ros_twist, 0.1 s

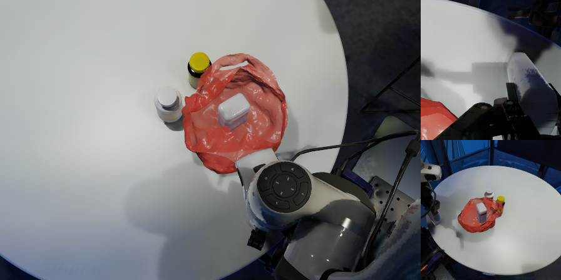R 304 34 88, 0 0 -100, -18 98 0, 30. Camera 314 199 1184, 14 -21 -97, -83 -56 0

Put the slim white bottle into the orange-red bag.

twist: {linear: {x: 0.000, y: 0.002, z: 0.092}, angular: {x: 0.00, y: 0.00, z: -0.03}}
gripper: {position: 0.000}
